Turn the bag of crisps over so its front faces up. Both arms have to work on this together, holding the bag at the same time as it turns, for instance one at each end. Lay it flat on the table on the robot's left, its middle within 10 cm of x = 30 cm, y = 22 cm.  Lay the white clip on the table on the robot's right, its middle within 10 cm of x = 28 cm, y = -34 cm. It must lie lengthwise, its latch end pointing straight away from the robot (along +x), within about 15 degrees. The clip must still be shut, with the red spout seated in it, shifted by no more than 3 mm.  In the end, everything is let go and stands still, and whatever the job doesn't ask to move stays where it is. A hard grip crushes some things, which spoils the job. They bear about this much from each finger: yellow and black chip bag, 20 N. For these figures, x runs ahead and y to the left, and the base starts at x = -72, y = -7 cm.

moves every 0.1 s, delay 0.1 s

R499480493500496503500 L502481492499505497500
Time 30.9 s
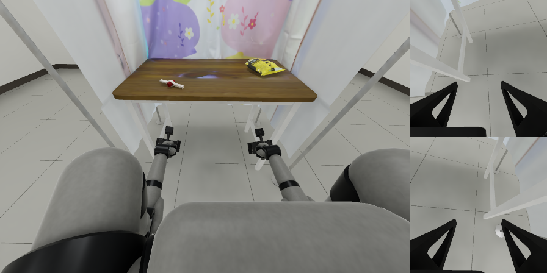C546 R579657385512567573598479503089e571602268 L440655385487566574598518501088e452602266

R498459486500492506500 L502461485499509495500
R500447484500490507500 L500449483501511495500
R502451482499490506500 L498453481500511496500
R498454480499490506500 L502457479498511495500
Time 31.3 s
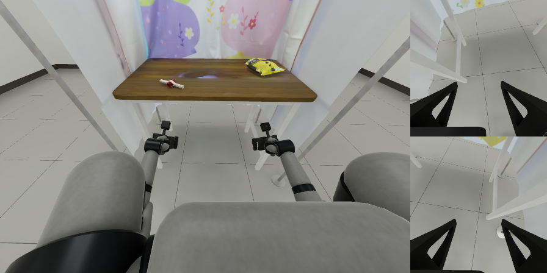C546 R578641380498568574598488514089e579601262 L442639380502566575599510489088e445602261

R498455479499490507500 L501458479498511495500
R498454480499489507500 L502454481499511495500
R498453481499489506500 L503454480499512495500
R498473488499494503500 L502474488500507498500
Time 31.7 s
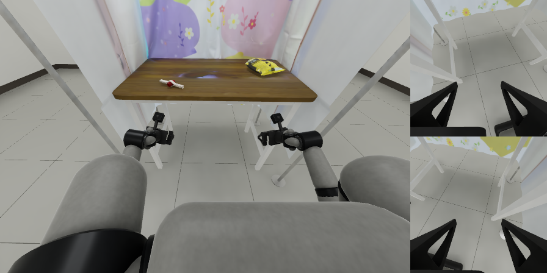C546 R578619372479567571596499529089e588598257 L444619371522567571596499472088e435598256

R498493495 L499493496
R496505497 L500505498
R496504498 L498502500
R496503499
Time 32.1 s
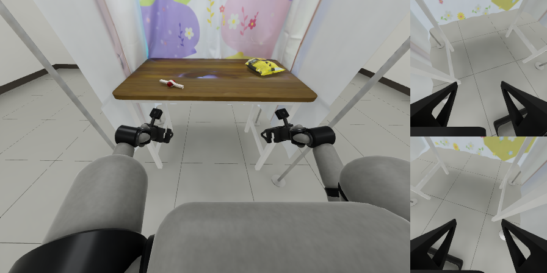C546 R578616371478566571595498531089e590597256 L444617370523567571595499469088e432597255

R498502499
hold
R499493500e500493499 L500493500e500492500
R500486500e500486499 L500486500e500485500
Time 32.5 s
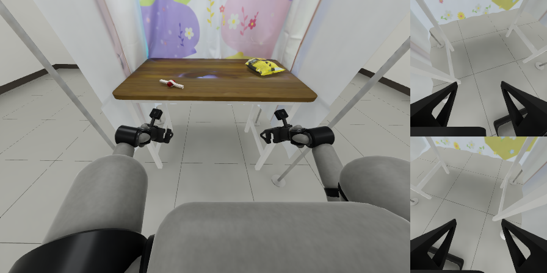C546 R578616371477567571595499531089e590596256 L444617369523567571595499470088e432596254

R500479500e500480500 L500479500e500480501
R501477500e500478500 L499476501e500477501
R501476501e500477500 L499476501e500477501
R500475501e500477500 L499475501e500477501
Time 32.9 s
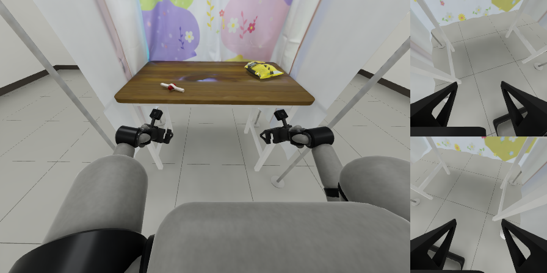C547 R582617370478567571595499531089e594597255 L448617369523567570595499469088e436597254

R501475501e500477500 L500475501e500477501
R501476501e500477500 L500476501e499477501
R501476501e500477500 L500476501e499477501
R501475501e500477500 L499476501e500477501
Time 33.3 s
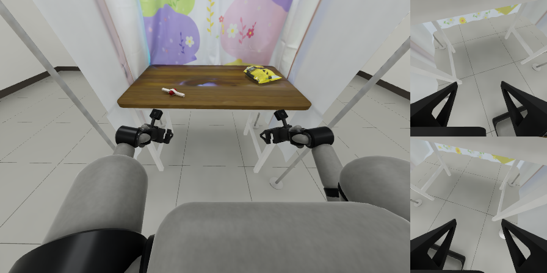C547 R582617367478567571595500530089e594597252 L448618367523567570595499469088e436597252

R501475501e500477500 L500475501e500477501
R501475501e500477500 L500475501e500477501
R501475501e500477500 L500475501e499477501
R501476501e500477500 L500476500e499477501
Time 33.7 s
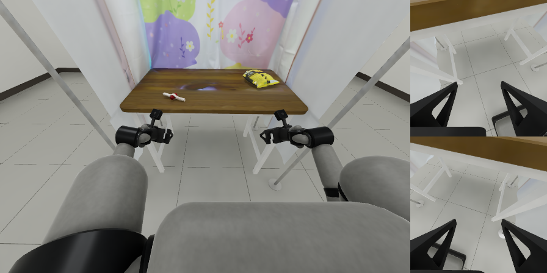C546 R581617367478567571596500530089e592597252 L448618368524567570595500468088e435597253

R500476500e500477499 L500476500e500477501
R500476500e500477499 L500475501e500477501
R501476501e500477500 L500475501e500477501
R501476501e501477500 L500475501e499477501
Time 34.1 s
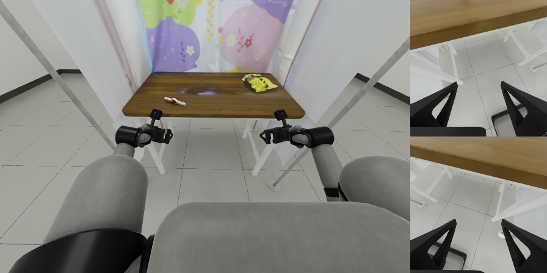C547 R584618368478567571595500530089e596598253 L450619368523567570595500469088e438599253

R500476501e501477500 L500476501e499477501
R502477501e499476499 L499477500e501476500
R504474502e499474498 L499474501e502474500
R502473502e499474499 L499473501e501474501
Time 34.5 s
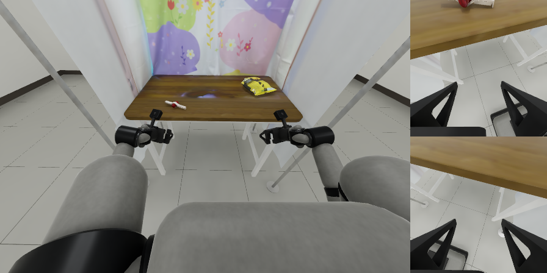C546 R581620370477568570595501530089e593600256 L448620371523567570595500469088e435600256

R501475501e500476499 L502474501e501476501
R501476501e500477499 L501476501e500477501
R501476501e500478499 L501476501e500477501
R502476501e500478499 L501476501e500477501
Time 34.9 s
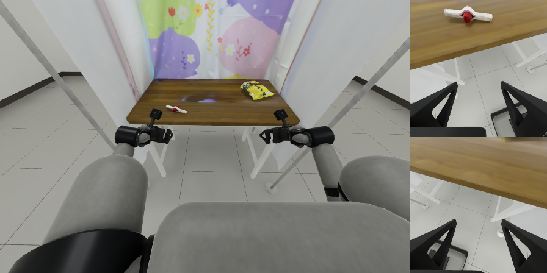C546 R583616366477567570595500531089e596596252 L449616366522567571595500470088e437596251

R502476501e500477499 L501476501e500477501
R501476501e500477499 L501476500e501477501
R501476500e500477499 L501476500e501477501
R501476501e500477499 L501476501e500477501
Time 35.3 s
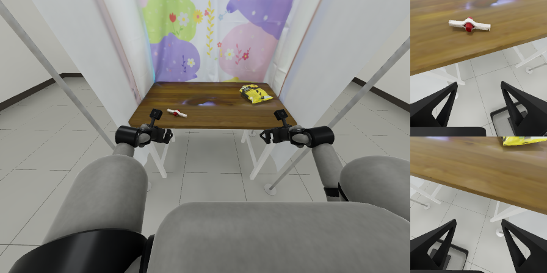C546 R582615369477567570595500531089e595595254 L448616368522567571595500470088e437595253

R501477500e500478499 L501476501e500477501
R502477501e500478499 L501476501e500477501
R501477500e500478499 L501476501e500477501
R501476500e500477499 L501476501e500477501
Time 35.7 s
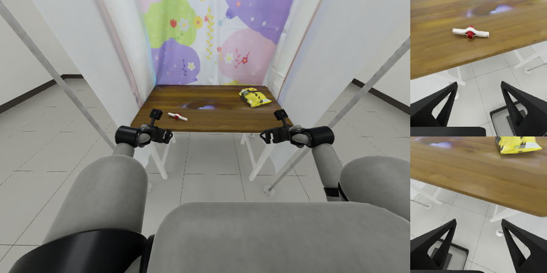C546 R582618367477567570595500530089e594598253 L448618367523567570595500469088e436598252

R501477500e500477499 L500476501e500477501
R501478500e500477499 L500476501e500477501
R501477501e500477499 L500475501e500477501
R501476501e500477499 L501475501e500477501
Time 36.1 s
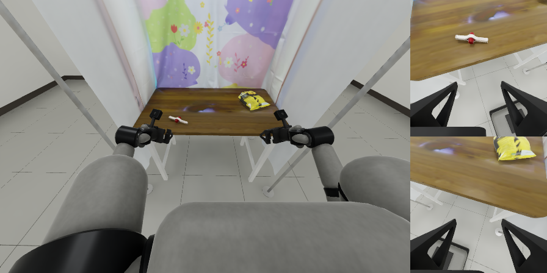C546 R583618369478567570595500530089e595598254 L449618369523567570595500469088e437598254

R501476501e500477499 L501475501e500477501
R501476501e500477499 L501475501e500477501
R501476501e500477499 L501475501e500478501
R501476501e500477499 L500476501e500478501
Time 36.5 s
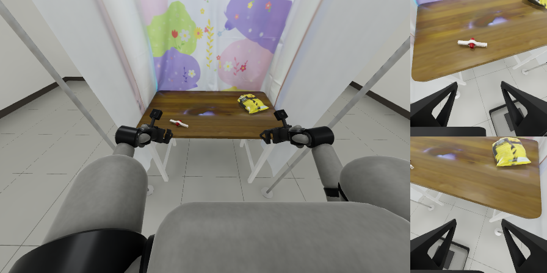C547 R582618369477567570595500531089e594598254 L448619368523567570595500470088e436598253

R501476501e500477499 L500476500e500478501
R501475501e500477499 L501476500e500477501
R501476501e500477499 L501476501e500477501
R501476501e500477499 L500476501e500477501
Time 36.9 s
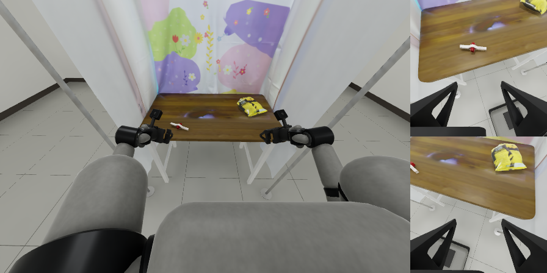C546 R583617368478567571595500530089e594597253 L449618368523567570595500469088e436597253

R501476501e500477499 L500476501e500477501
R501477501e500478499 L500477501e500478501
R501484501e500485499 L500484500e500486501
R501493500e500492498 L500492500e501492500
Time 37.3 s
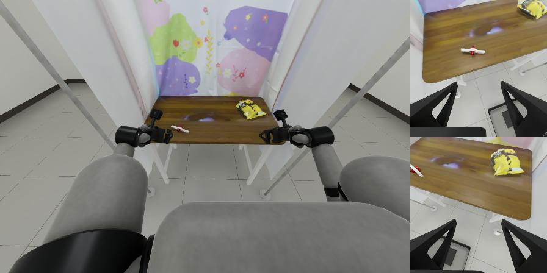C546 R582616371477567570595501531089e595596257 L450617371524567570595499469088e437596256

R503495501e499494498 L499495500e502494500
R503496501e499494498 L499496500e502494500
R503496501e499494498 L499496500e502494500
R503496501 L499496500
R502495501 L499496500
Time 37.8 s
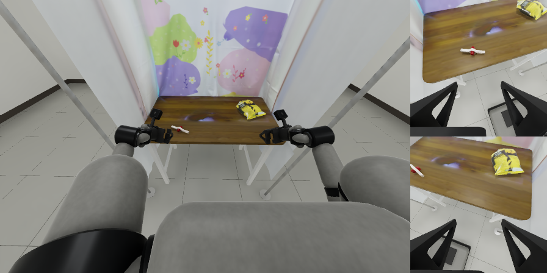C546 R582616371477568570595501531089e595596257 L450617371524567570595499469088e437596256

R502496501 L499497500
R501497500 L499497501
R500498500 L499498500
hold
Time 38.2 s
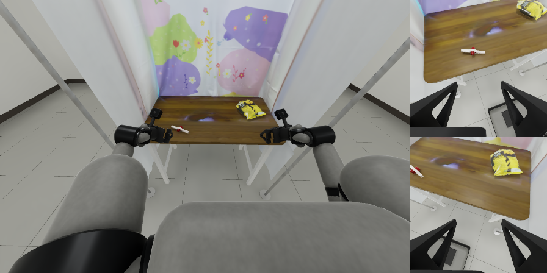C546 R583616371478567570595500530089e595596257 L449616371524567570595499469088e437596257

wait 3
B505501500
B510501500
B514502500
L501498501 B518502500
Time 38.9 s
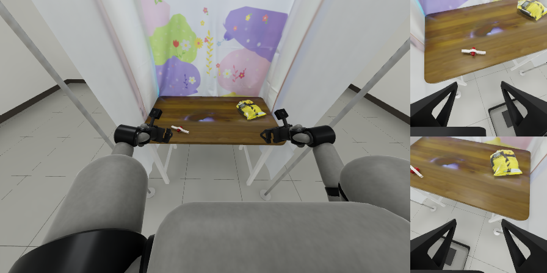C546 R583615372478567570595500530089e595596257 L449616372523567570595500469088e436596257

L501498501 B519503500
B519503499
B519503499
B519503500
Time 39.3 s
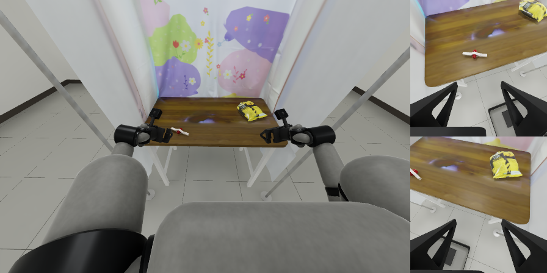C547 R582620370477567570595500531089e595600255 L448620369523567570595500469088e436600254

B519503500
B519503500
B519502500
B519502499
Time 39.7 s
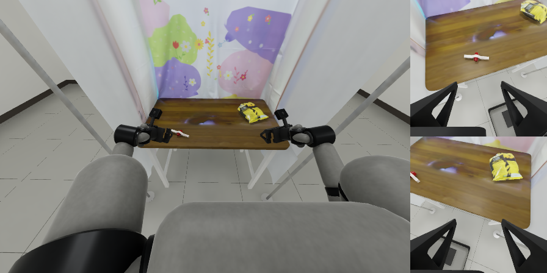C546 R583617370478567570595500530089e596597255 L450617370523567570595500469088e437598255

B519502499
B519503499
B519503500
B519503500
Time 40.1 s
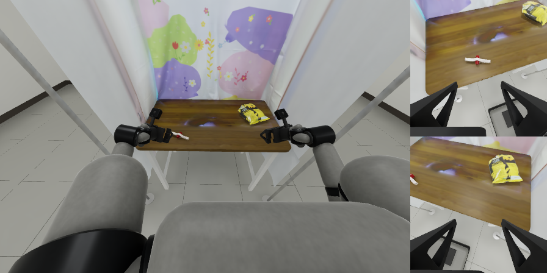C546 R581616371477567570595500531089e595597257 L448617370523567571595500470088e436597256

B519503500
B519503500
B519503499
B519503499
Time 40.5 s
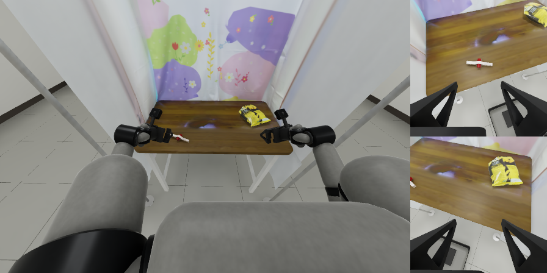C547 R583618368478567571596500529089e594598253 L449618369524567570595500468088e435598254

B519503500
B519503500
B519503500
B519503499
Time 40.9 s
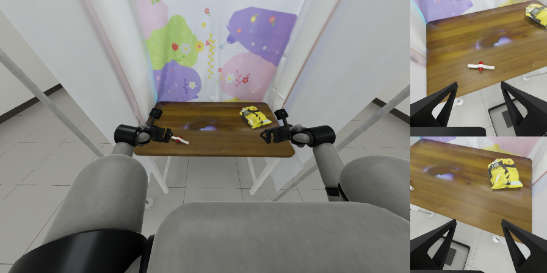C546 R584613367477567570595500530089e597593253 L450613367523567570595500469088e438593252

B519502499
B519502500
B519502500
B519503499
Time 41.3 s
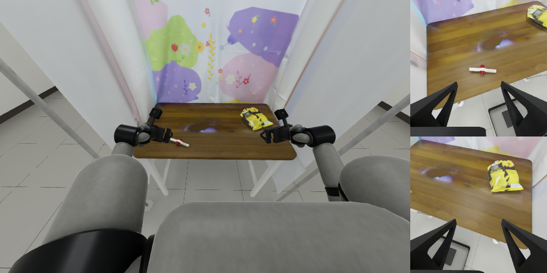C546 R582617372477567570595500531089e595597257 L448617370523567571595500470088e436597256

B519503499
B519503500
B519503500
B519503500
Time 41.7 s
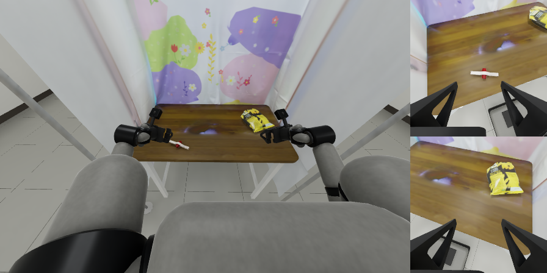C546 R583616370478567570595500530089e596596255 L449616370523567570595500469088e437596255

B519503500
B519503499
B519503499
B519503500
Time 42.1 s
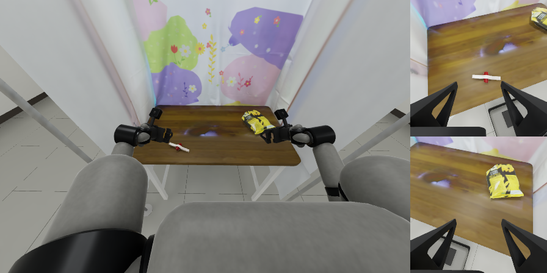C547 R583616369477567570595500531089e597596255 L450616368523567571595500470088e438596254

B519503500
B519503500
B519503499
B519502499
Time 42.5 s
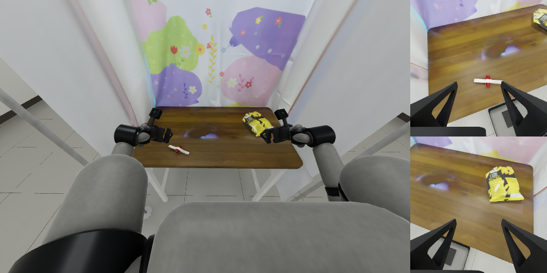C546 R582616369478567571595500530089e594596254 L448616370524567570595500468088e435597255

B519502499
B519502500
B519503500
B519503500
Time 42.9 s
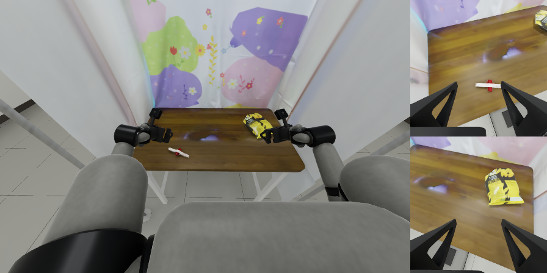C547 R581616369478567570595500530089e593597255 L447617369523567570595500469088e434597254

B519503500
B519503499
B519503499
B519503500
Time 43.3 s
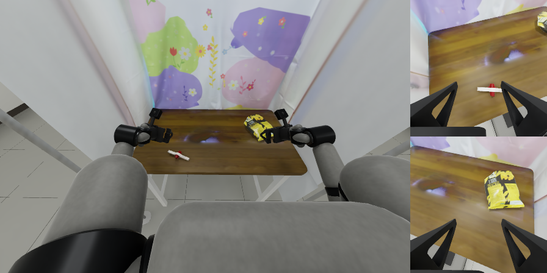C546 R585621370477567570595500531089e599601255 L451621368523567571595500470088e440601254

B519503500
B519503500
B519503499
B519503499
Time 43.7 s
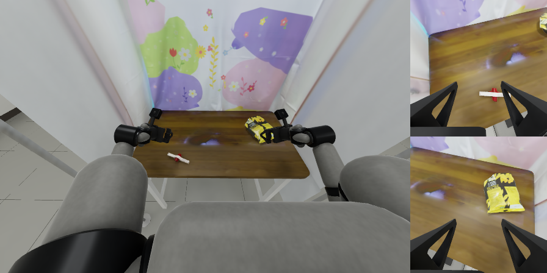C546 R582618367479567571596500528089e592598252 L449618370525567570594500467088e433598256

B519503500
B519503500
B519502500
B519502500
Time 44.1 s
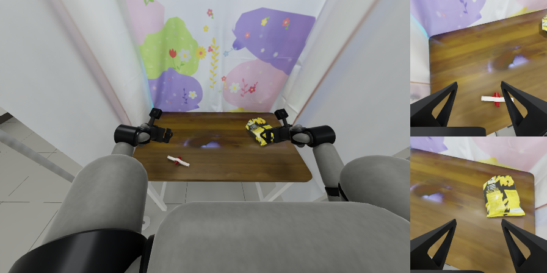C547 R582615369477567570595500531089e595595254 L449615368523567570595500469088e436596253

B519502499
B519503499
B519503500
B519503500
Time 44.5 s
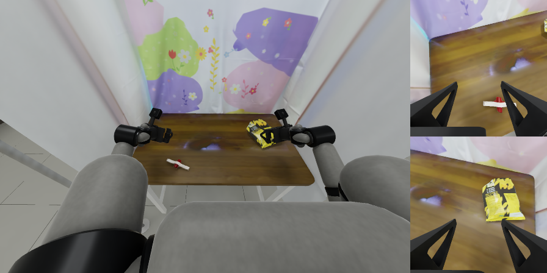C546 R579618367478567570595500530089e592598253 L446618367523567570595500469088e433598253

B519503500
B519503499
B519503499
B519503500
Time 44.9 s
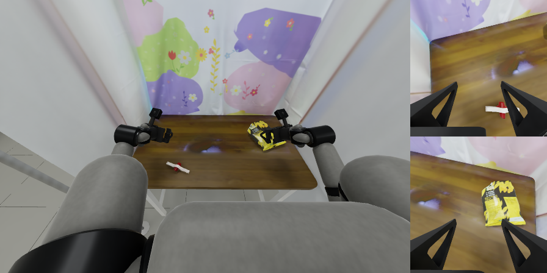C546 R581617370478567570595500530089e594598255 L448618370523567570595500469088e435598255

B519503500
B519503499
B519503499
B519503500
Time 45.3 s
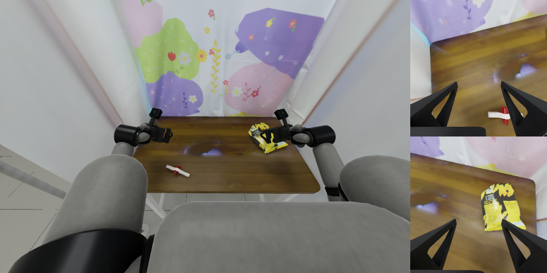C545 R582616371478567570595500530089e595596257 L448616371523567570595500469088e435596256

B519503500
B519502500
B519502499
B519502499
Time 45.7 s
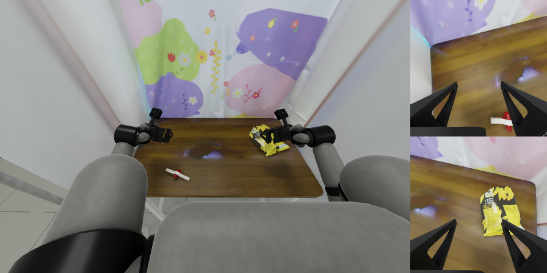C546 R584619368478567571596500529089e595599254 L450619370524567570595500468088e436600255

B519503500
B519503500
B519503500
B519503500
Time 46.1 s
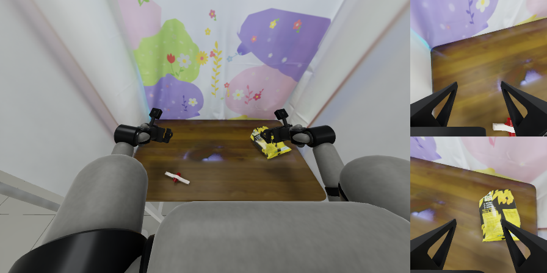C547 R585614367478567570595500530089e597595253 L451615368523567570595500469088e438595253

B519503499
B519503499
B519503499
B519503500
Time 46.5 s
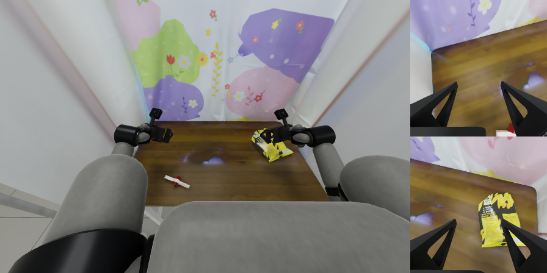C546 R583618370477567570595500531089e597598256 L449618369523567571595500470088e437598254

B519503500
B519503500
B519503500
B519503499
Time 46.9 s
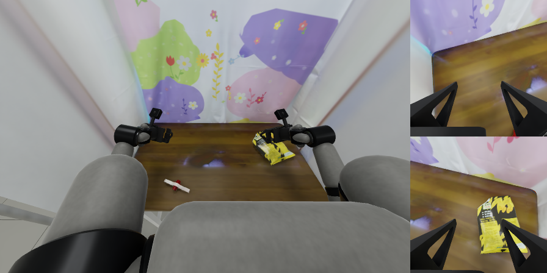C546 R577616371478567571595500530089e589596257 L444616372524567570595500468088e430596258

B519503499
B519502500
B519502500
B519502500
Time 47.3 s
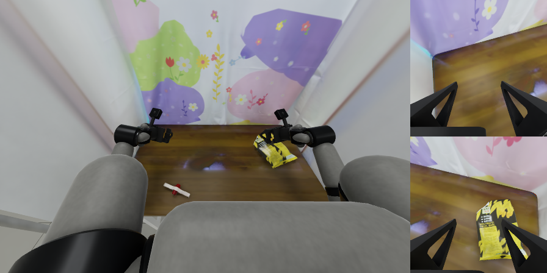C546 R582615369477567570595500531089e595595254 L449615368523567570595500469088e436596254

B519503500
B514502500
B509502500
hold
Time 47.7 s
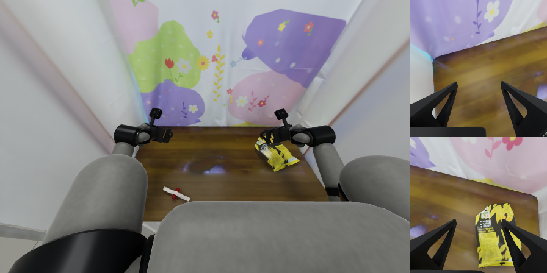C547 R582616366477567570595500530089e595596251 L448616366523567570595500469088e435597251

hold
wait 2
R508507499497494498500
R515515497494487496500
R521521496492484495500
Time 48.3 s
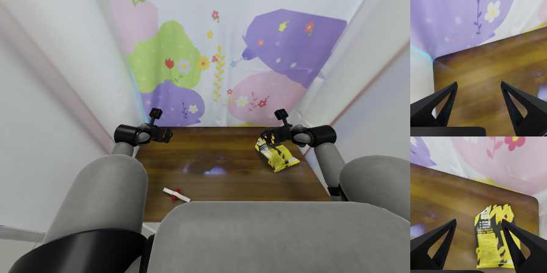C547 R583617365475569568593499536089e598594251 L448616365523567570595500469088e436597251

R519521496492484495500
R519519497492485494495
R522518498493485494494
R514509499496491496500
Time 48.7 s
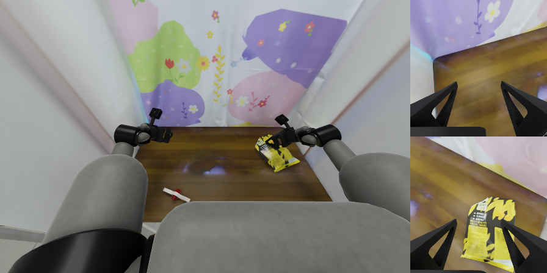C547 R590627364466577553583499555085e608583253 L448616365523567570595500469088e436597251

R513508498496492496500
R509510498496490497500
R515511498495491497500
R511504499497495497500
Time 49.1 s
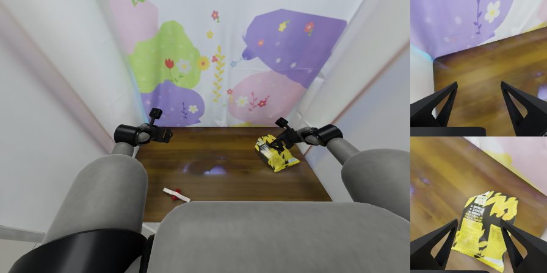C547 R596632363463582543575499567083e612576256 L448616365523567570595500469088e436597251

R506502500498495498500
R506505499498495498500
R507506498497495498500
R507505498497495499500
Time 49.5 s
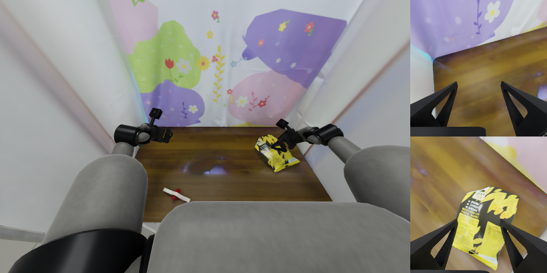C547 R597634363463584539571499571083e613574258 L448616365523567570595500469088e436597251

R506503499498495499500
R507504499498496498500
R505504498497496498500
R503502499498497499500
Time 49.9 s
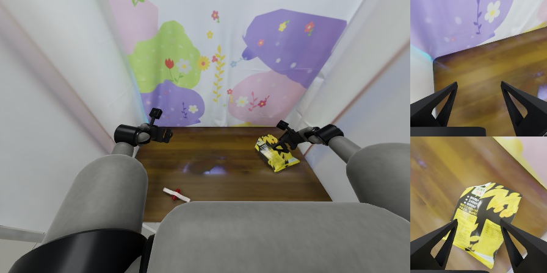C547 R600636362462586535567499575083e613572259 L448616365523567570595500469088e436597251

hold
hold
hold
hold
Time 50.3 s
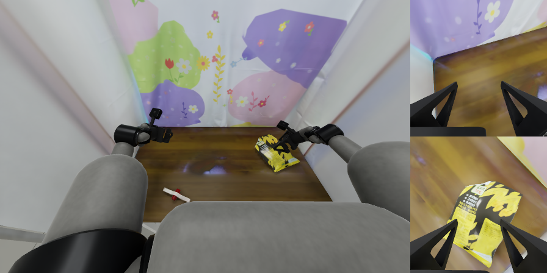C547 R600636363462586533566499576083e613571260 L448616365523567570595500469088e436597251

hold
hold
R501501500
R503504500
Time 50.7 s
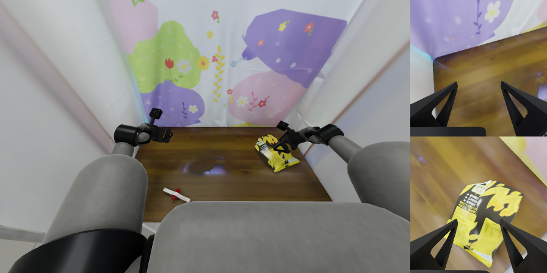C547 R601637363462586533565500576083e613572260 L448616365523567570595500469088e436597251

R503506500
R503506500
R502505501
R503504501
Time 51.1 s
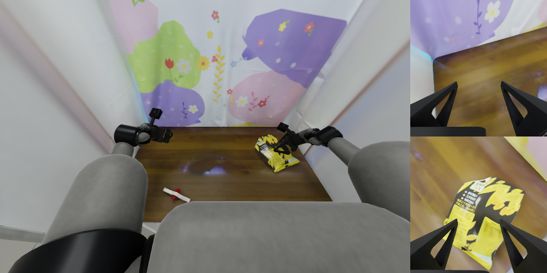C547 R602640362462587533565500576083e612572260 L448616365523567570595500469088e436597251

R502504501
R502504501
R501505501
R501505501
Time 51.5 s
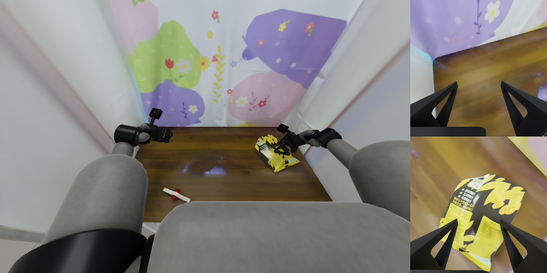C547 R603642363462587533565500576083e612573261 L448616365523567570595500469088e436597251

R501506500
R500506500
R500506500
R499506500
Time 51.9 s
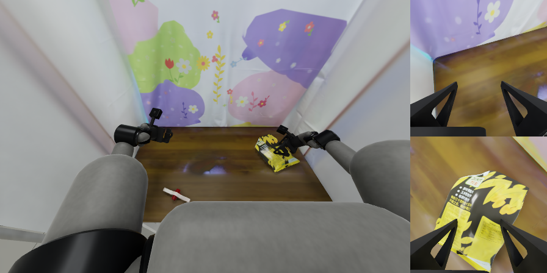C547 R604644363462586533565500576083e611574262 L448616365523567570595500469088e436597251

R500500500
R500500500
hold
R500502498
